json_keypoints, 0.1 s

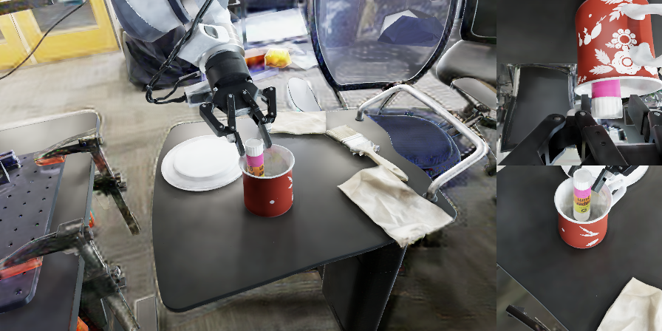R 464 21 117, 5 -82 -57, 100 5 1, 42. Camera 346 -420 431, 18 77 -62, 95 -29 -8
{"arm": {"points": [458.5, 118.7, 186.2, 432.7, 19.1, 116.9, 495.0, 22.0, 117.7]}}

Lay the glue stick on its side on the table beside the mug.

{"arm": {"points": [455.6, 116.3, 184.8, 449.6, 17.6, 116.0, 471.5, 18.6, 116.1]}}
